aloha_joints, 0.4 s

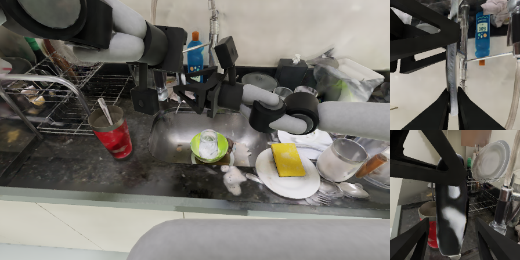R joints -51 54 -71 -129 54 -12 0, 434 88 290, 40 92 0, 92 -40 0, 51. L joints -124 70 -107 -124 -64 -15 -13, 438 98 347, 74 -36 -57, 40 91 -5, 8. Torso joints 699. Base. Camera 62 60 529, 69 1 -72, 0 -100 -1
[-2.164, 1.227, -1.874, -2.172, -1.113, -0.269, -0.235, 0.09, -0.892, 0.949, -1.245, -2.248, 0.936, -0.207, -0.004, 0.56, 0.699, 0.000, 0.000, 0.000]

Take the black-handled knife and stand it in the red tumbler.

[-2.164, 1.227, -1.874, -2.172, -1.113, -0.269, -0.235, 0.00, -0.892, 0.963, -1.245, -2.257, 0.934, -0.224, -0.014, 0.61, 0.699, 0.000, 0.000, 0.000]
